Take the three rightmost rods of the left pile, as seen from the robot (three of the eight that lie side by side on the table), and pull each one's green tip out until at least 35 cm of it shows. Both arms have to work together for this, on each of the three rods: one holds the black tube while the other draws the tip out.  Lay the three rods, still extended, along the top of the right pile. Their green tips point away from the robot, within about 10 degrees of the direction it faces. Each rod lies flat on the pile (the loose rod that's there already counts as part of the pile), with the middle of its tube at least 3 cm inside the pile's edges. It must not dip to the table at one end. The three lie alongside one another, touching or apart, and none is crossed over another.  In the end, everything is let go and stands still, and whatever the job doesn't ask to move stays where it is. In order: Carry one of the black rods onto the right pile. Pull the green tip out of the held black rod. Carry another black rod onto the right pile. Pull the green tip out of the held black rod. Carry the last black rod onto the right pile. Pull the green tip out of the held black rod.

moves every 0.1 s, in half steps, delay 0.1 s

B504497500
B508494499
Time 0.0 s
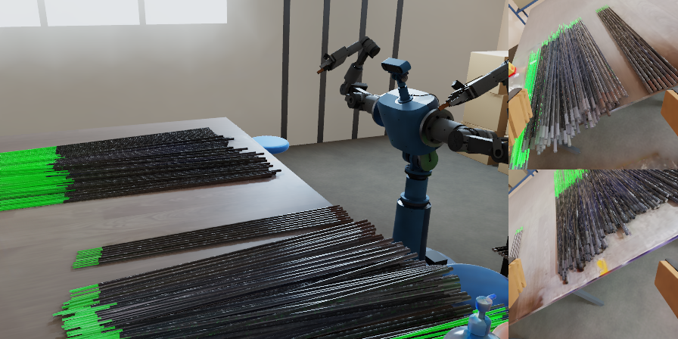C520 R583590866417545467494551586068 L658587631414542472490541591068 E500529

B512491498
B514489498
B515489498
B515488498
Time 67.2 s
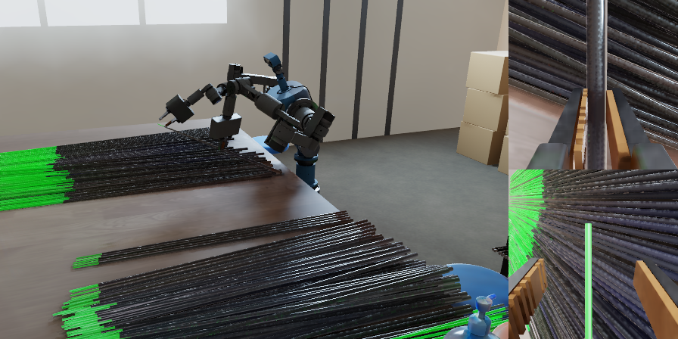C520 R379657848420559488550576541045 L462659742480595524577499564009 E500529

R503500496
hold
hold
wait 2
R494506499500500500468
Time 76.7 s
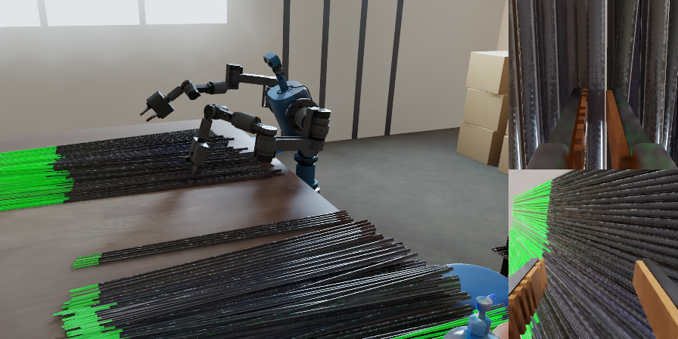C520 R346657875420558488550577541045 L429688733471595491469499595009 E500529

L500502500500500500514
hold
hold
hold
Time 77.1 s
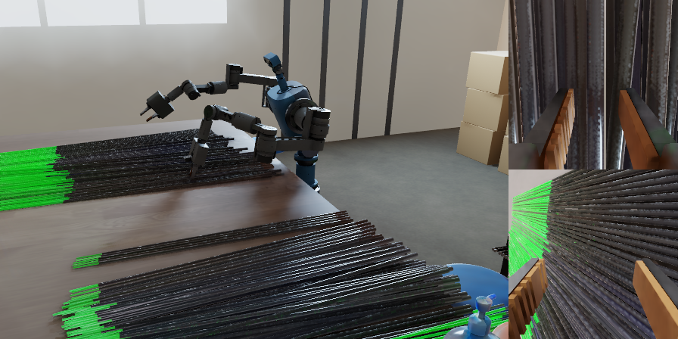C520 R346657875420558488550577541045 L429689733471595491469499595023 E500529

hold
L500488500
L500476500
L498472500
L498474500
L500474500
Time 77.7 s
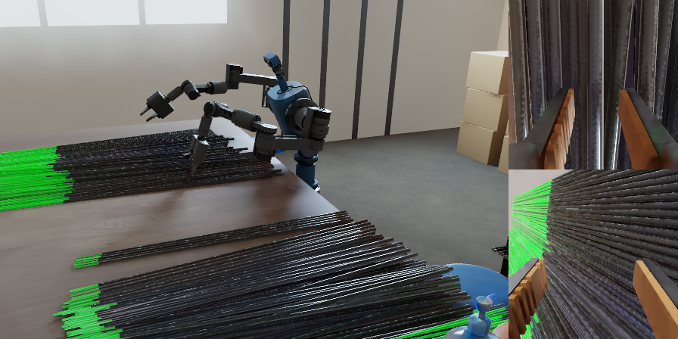C520 R346657875420558488550577541045 L429685733470595491469499595023 E500529

L500472500
L500484502
L500496502
hold
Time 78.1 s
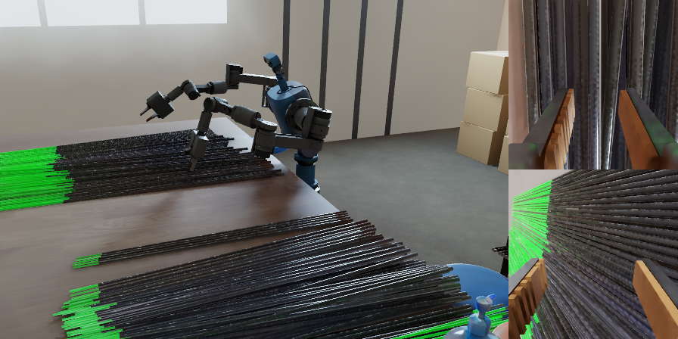C520 R346657875420558488550577541045 L429680733470595491469499595023 E500529

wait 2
L508488489
L535460462
L567432432
L590420419
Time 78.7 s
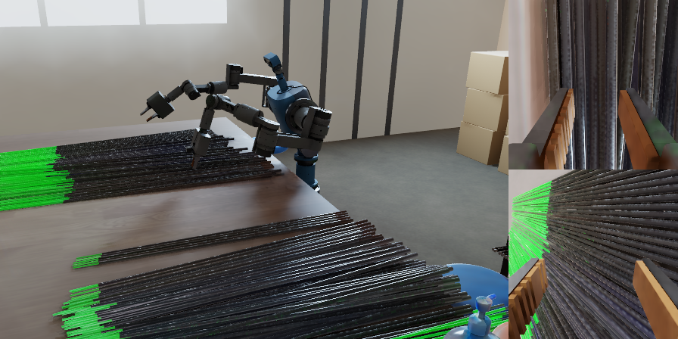C520 R346657876420558488550577541045 L434675728471595491469499595023 E500529

L606426424
L599444439
L565468462
L523490486
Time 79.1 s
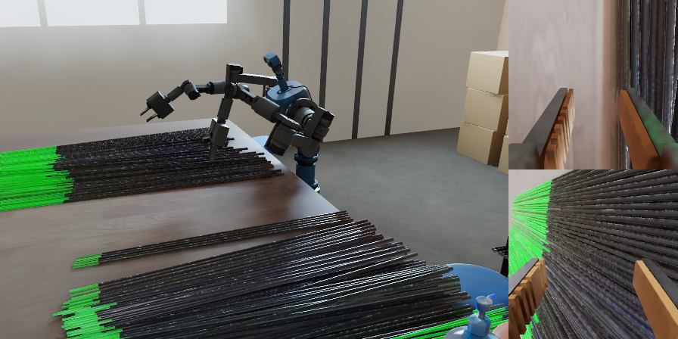C520 R346657875420558488550577541045 L454661714470595491469499595023 E500529

L505498497
hold
hold
hold
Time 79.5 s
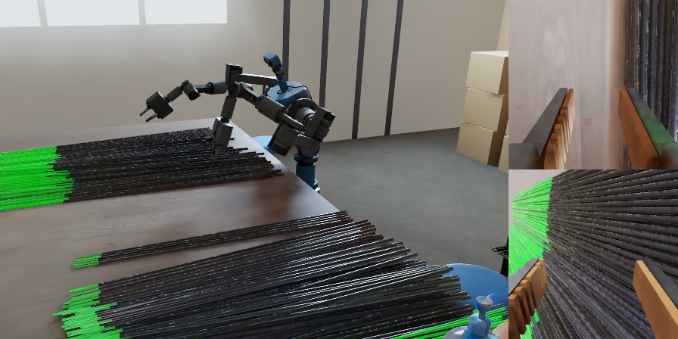C520 R346657874420558488550577541045 L456660713470595491469499595023 E500529

hold
hold
hold
hold
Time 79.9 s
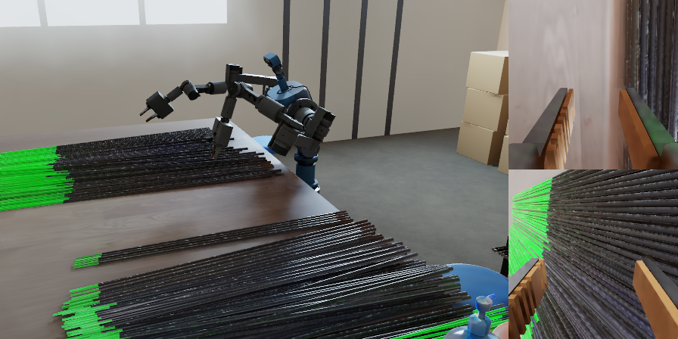C520 R346657874420558488550577541045 L456660713470595491469499595023 E500529

hold
hold
hold
hold
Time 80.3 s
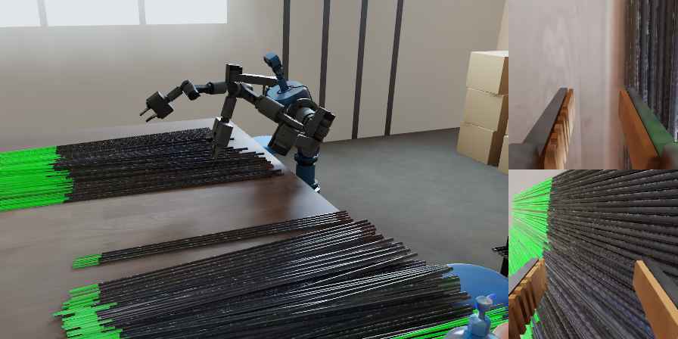C520 R346657874420558488550577541045 L456660713470595491469499595023 E500529

hold
hold
hold
hold
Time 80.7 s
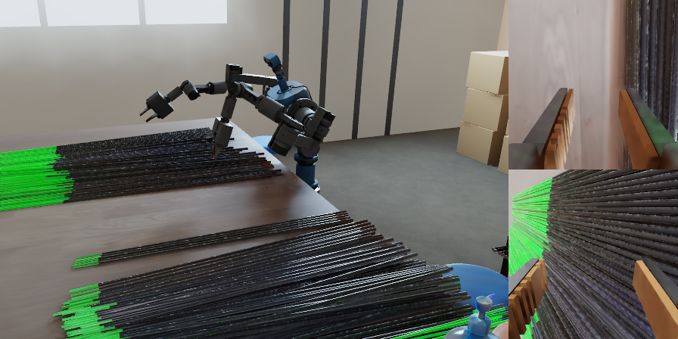C520 R346657874420558488550577541045 L456660713470595491469499595023 E500529

done
